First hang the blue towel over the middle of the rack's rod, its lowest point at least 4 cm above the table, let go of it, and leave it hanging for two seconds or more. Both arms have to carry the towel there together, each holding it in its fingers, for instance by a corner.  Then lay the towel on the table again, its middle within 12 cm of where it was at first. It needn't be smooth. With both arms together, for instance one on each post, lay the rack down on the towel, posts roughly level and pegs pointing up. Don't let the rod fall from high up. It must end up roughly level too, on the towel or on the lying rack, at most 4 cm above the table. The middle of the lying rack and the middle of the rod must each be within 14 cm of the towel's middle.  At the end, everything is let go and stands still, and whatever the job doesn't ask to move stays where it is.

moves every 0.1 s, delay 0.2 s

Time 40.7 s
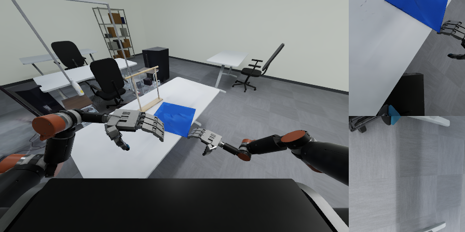C545 R552687346500600501529501404141e632596304 L451613316500600500586500551143e359619287 E500543

R486499494
R487499495
R492500497
R493500497 Le506504498
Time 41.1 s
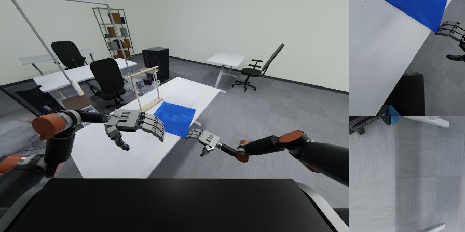C545 R547687344500600501529501404141e631597304 L451613316500600500586500551143e360619287 E500543

R491500496 Le507504498
R490500496
R491500497
R492499498
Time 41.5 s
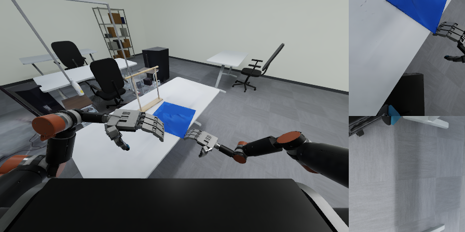C545 R544687342500600501529501404141e629598304 L451613316500600500586500551143e361620286 E500543

R493499498
R495500498
R495500498
R495500498
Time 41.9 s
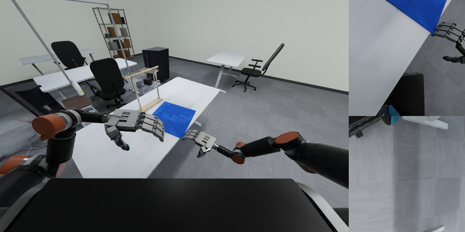C545 R541687342500600501529501404141e627599304 L451613316500600500586500551143e361620286 E500543

R495500498
R496500499
R496500499 Le506503498
R496500499 Le507504498
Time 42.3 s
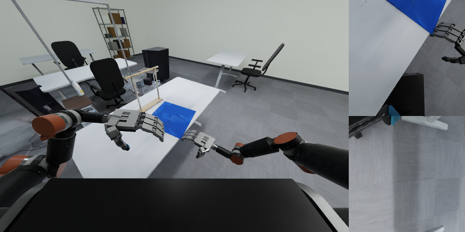C545 R539687341500600501529501404141e626599304 L451613316500600500586500551143e362620286 E500543

R497499499
R497499499
R498500499
R498500499
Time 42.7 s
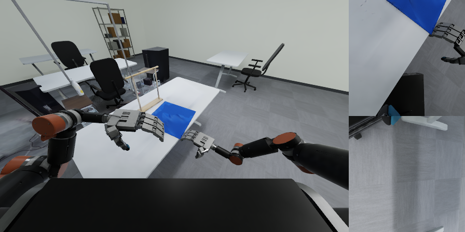C545 R537687340500600501529501404141e626600304 L451613316500600500586500551143e363621286 E500543

R498500499
R497500499
R497500499
R498500500
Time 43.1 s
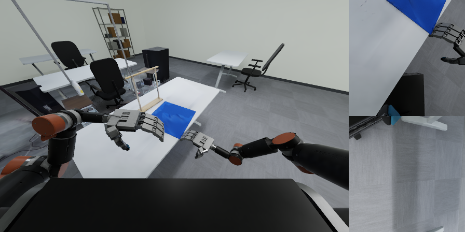C545 R536687340500600501529501404141e625600304 L451613316500600500586500551143e363621286 E500543

R498500500
R498499499 Le506503499
R498499499 Le506503498
R497500499
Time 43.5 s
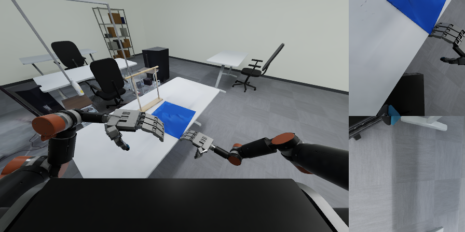C545 R535687340500600501529501404141e624600304 L451614316500600500586500551143e364621286 E500543

hold
hold
hold
hold
